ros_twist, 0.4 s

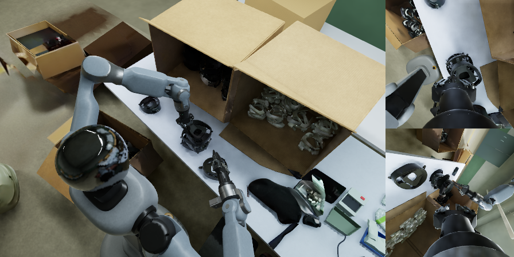R 426 -139 259, 63 75 -20, -36 51 78, 23. L 471 71 167, -8 -21 -97, 90 -43 1, 9. Camera -16 -362 1276, 40 33 -85, 63 -78 0

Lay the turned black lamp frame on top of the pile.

right_twist: {linear: {x: 0.000, y: 0.000, z: 0.000}, angular: {x: 0.00, y: 0.00, z: 0.00}}
right_gripper: {position: 0.023}
left_twist: {linear: {x: -0.001, y: 0.002, z: -0.021}, angular: {x: 0.00, y: 0.00, z: 0.00}}
left_gripper: {position: 0.000}
